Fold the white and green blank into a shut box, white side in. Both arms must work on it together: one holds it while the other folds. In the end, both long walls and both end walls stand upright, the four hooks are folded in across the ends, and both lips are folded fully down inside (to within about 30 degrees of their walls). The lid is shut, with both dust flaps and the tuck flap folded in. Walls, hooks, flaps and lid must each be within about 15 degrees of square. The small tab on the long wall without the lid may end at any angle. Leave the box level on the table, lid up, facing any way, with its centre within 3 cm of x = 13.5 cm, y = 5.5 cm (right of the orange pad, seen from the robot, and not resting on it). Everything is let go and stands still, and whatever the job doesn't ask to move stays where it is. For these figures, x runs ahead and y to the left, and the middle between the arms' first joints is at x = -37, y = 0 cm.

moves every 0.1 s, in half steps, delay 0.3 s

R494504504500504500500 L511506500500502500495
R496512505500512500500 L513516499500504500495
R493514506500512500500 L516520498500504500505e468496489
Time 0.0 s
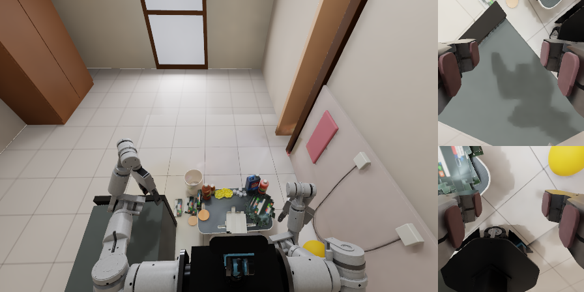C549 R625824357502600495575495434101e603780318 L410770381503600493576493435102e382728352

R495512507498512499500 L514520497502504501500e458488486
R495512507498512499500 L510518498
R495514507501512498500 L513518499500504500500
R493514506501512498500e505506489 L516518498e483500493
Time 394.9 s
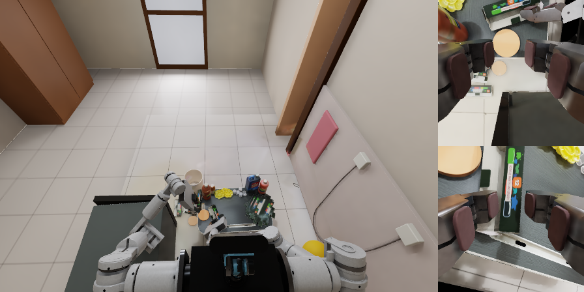C549 R510876386510581558586463536049e579764323 L472838393528596502504501400057e402770332

hold
hold
hold
R500500500500500500496
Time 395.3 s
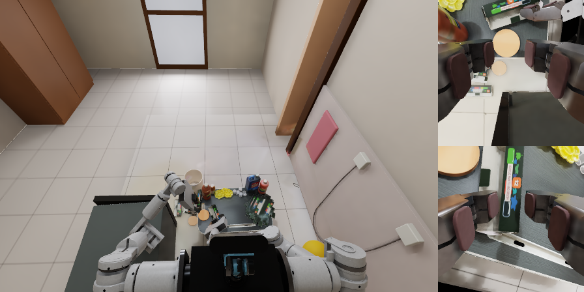C549 R511876387510581558586463536049e579764323 L472838393528596502504501400057e402770332

hold
hold
hold
hold
R500500500500500500495
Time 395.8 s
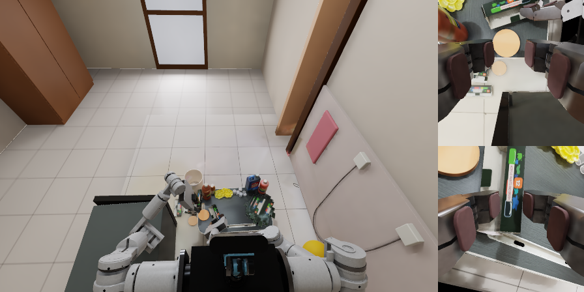C549 R511876387510581558586463536044e579764323 L472838393528596502504501400057e402770332

R500500500500500500495
R500500500500500500508
hold
hold
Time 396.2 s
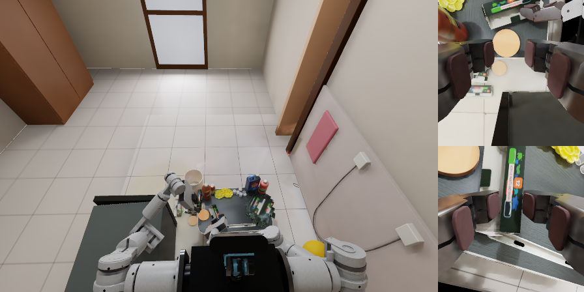C549 R511876387510581558586463536039e579764323 L472838393528596502504501400057e402770332

hold
hold
hold
hold
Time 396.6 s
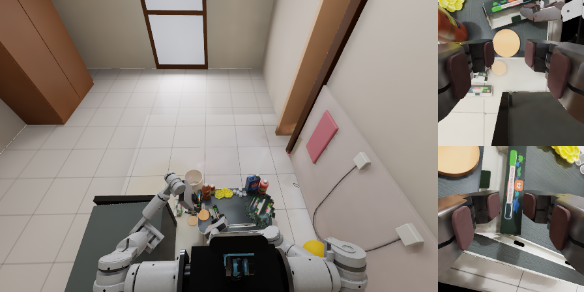C549 R511876387510581558586463536038e580764323 L472838393528596502504501400057e402770332

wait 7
R500502500
R500502500498500504500
R500500500498500506500
R502500501497500507500
R502500501498500510500
R504498502498500510500
R503500499495500511500
R502500501495500511500
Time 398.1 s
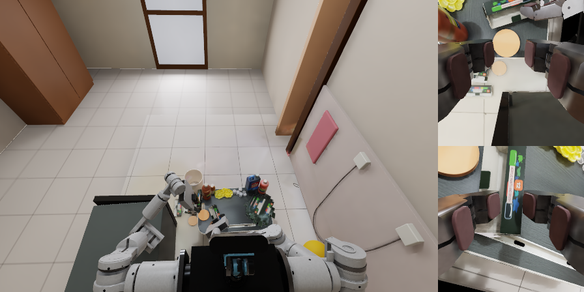C549 R511876387506582557587468537038e585765326 L472838393528596502504501400057e402770332

R502498501496500509500
Re520510500
Re507508494
hold
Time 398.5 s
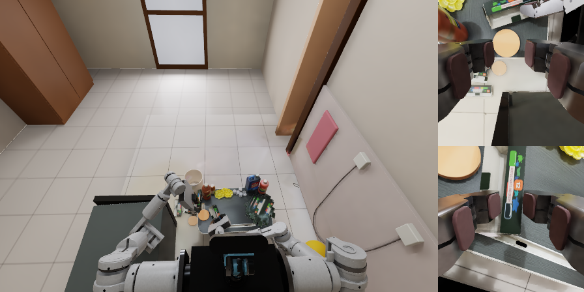C549 R512876387500584555589475538038e591766329 L472838393528596502504501400057e402770332

hold
hold
hold
hold
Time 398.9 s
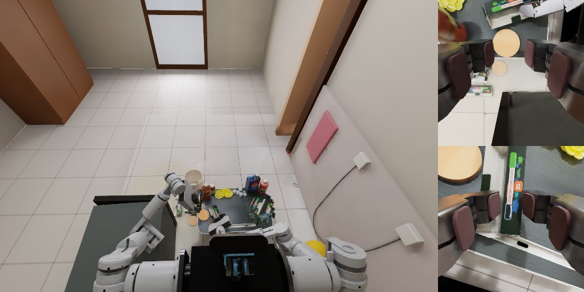C549 R511875387499584555589476538038e593767329 L472838393528596502504501400057e402770332

hold
hold
R500500500500500500509
R500500500500500500509
hold
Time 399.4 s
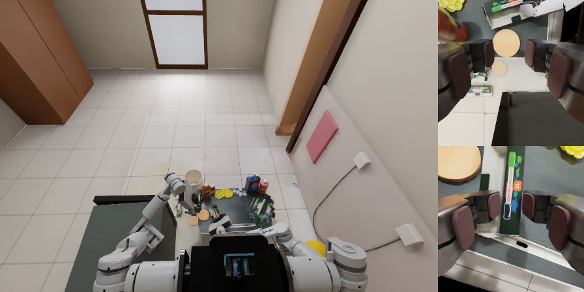C549 R511876387499584555589476538038e593767329 L472838393528596502504501400057e402770332

hold
hold
hold
hold
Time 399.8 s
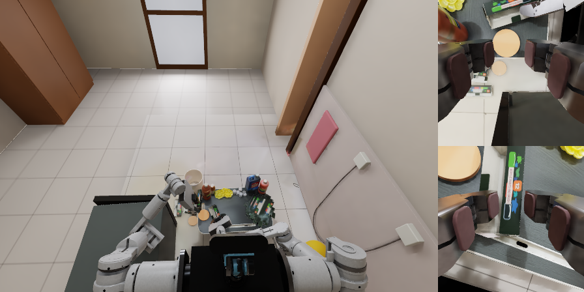C549 R511876387499584554589476538045e593767329 L472838393528596502504501400057e402770332

hold
hold
hold
hold
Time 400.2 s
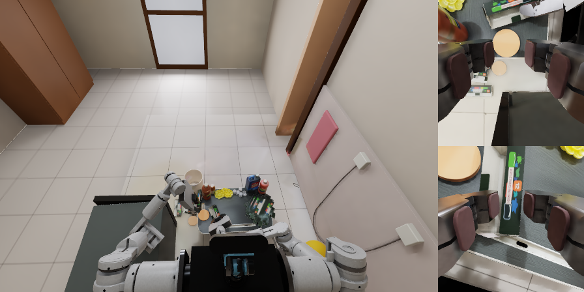C549 R511876387499584554589476538044e593767329 L472838393528596502504501400057e402770332

hold
hold
hold
hold
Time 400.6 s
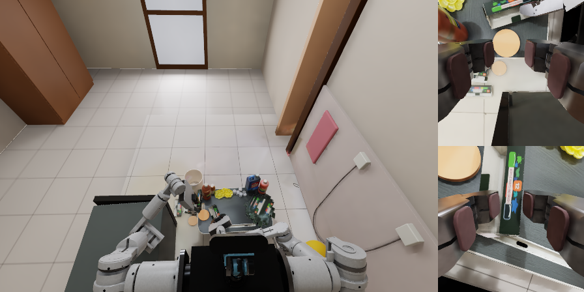C549 R511876387499584554589476538045e593767329 L472838393528596502504501400057e402770332

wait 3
R500502500
R500504500
R502504501
R500504500
R500506500
R500506500
R500504500
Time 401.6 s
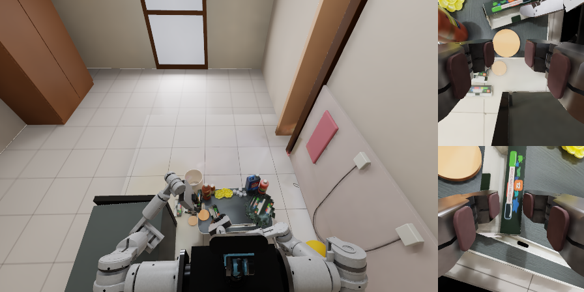C549 R511876387499584554589476538045e593767329 L472838393528596502504501400057e402770332

R500504500
hold
hold
hold
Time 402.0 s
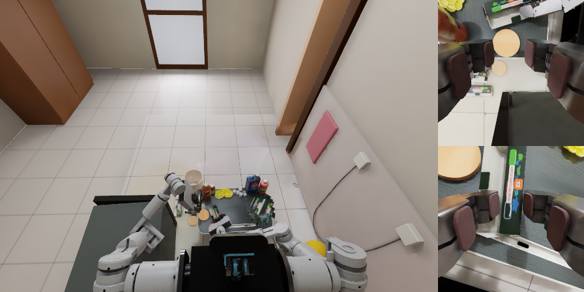C549 R511877387499584554589476538045e593767328 L472838393528596502504501400057e402770332

hold
R500502500500500500495
R500500500500500500495
R500500500500502500508
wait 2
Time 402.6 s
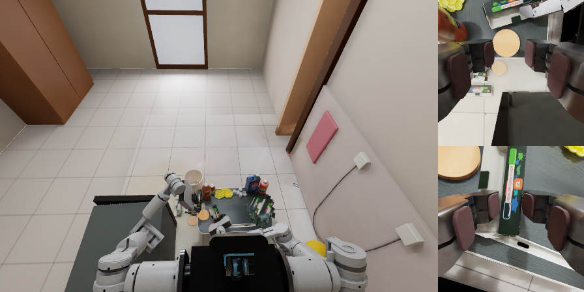C549 R512877387499584554589476538040e593767328 L472838393528596502504501400057e402770332

hold
hold
hold
hold
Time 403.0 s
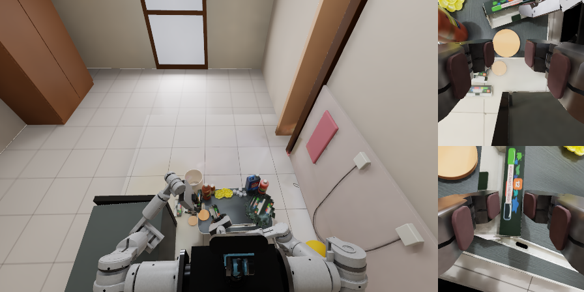C549 R512878388500584554590476537040e593767328 L472838393528596502504501400057e402770332

hold
R500500500500500500496
hold
R500500500500500500508
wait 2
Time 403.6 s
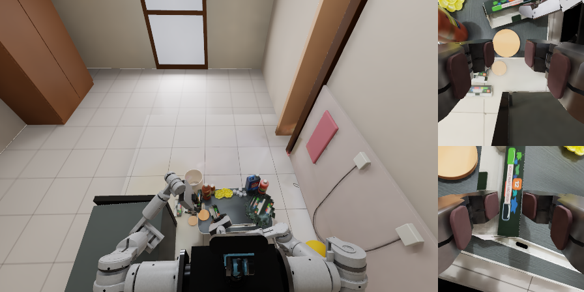C549 R512878388500584554590476537035e593767328 L472838393528596502504501400057e402770332

R500500500500500500506
hold
R500500500500500500505
hold
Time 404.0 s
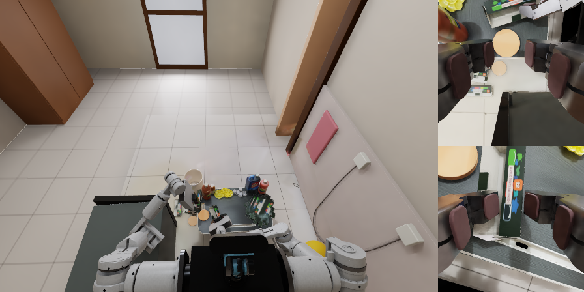C549 R512878388500584554590476537034e593767328 L472838393528596502504501400057e402770332

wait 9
R500502500
R500502500498500504500
R500500500498500506500
R500500500499500508500
R500500500498500510500
R504500502496500509500
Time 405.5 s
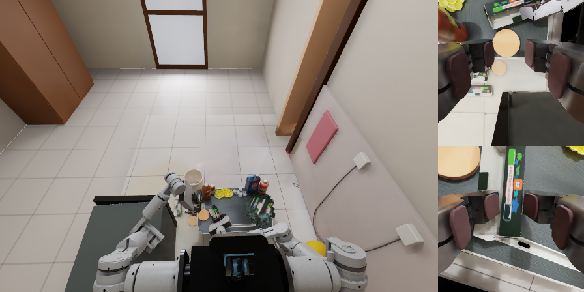C549 R511878387498584554590478538033e595768329 L472838393528596502504501400057e402770332

R502500501495500511500
R502500501496500509500
R502500501496500509500
hold
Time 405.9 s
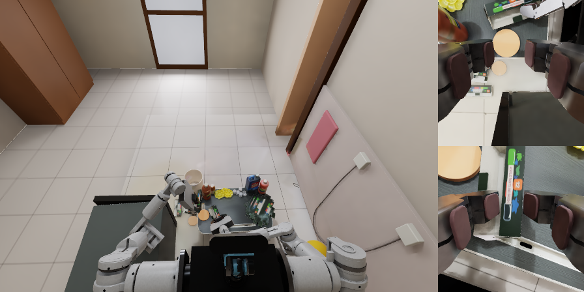C549 R511877387492585552591485538033e601769330 L472838393528596502504501400057e402770332

hold
hold
hold
hold
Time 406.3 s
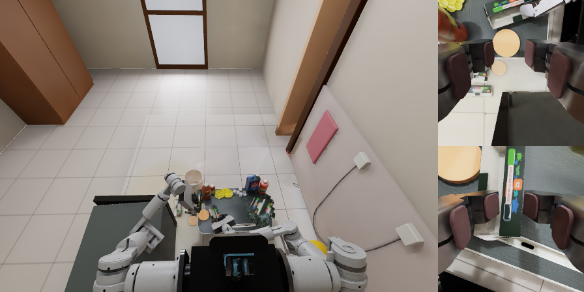C549 R512878387489586551592489539033e606769331 L472838393528596502504501400057e402770332

hold
R500502500
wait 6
R498502499
hold
R498502499
R498502499
R496500498498500504500
R494500498
R498502499498500504500
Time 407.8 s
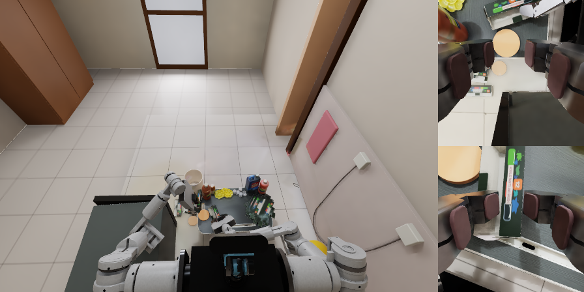C549 R511878387488585550592490539033e606769331 L472838393528596502504501400057e402770332

hold
hold
hold
hold
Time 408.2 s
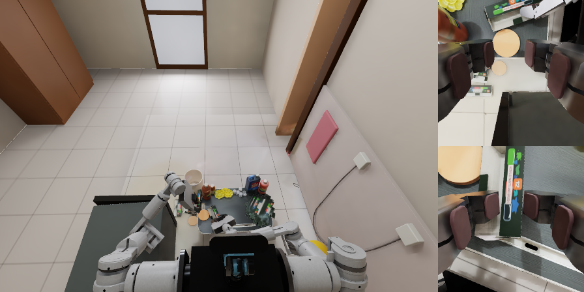C549 R510878387486586550592493539033e608769331 L472838393528596502504501400057e402770332

R498500499498500504500
R498500499498500506500
R502500501498500506500
R500500500497500507500
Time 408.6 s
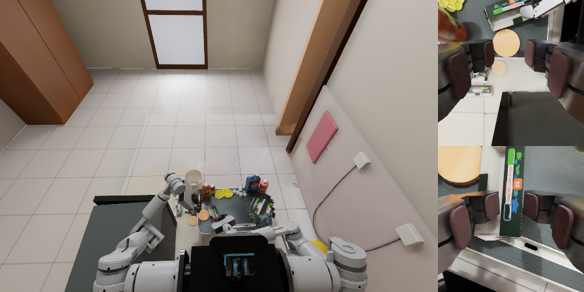C549 R510878387485586549592494539033e609769331 L472838393528596502504501400057e402770332

R500500500499500508500
R500498500499500508500
R500500500498500506500
R500500500498500506500
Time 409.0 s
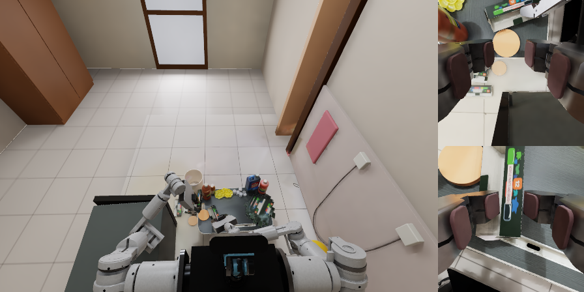C549 R510878387481586548592499539033e613770331 L472838393528596502504501400057e402770332

hold
hold
hold
hold
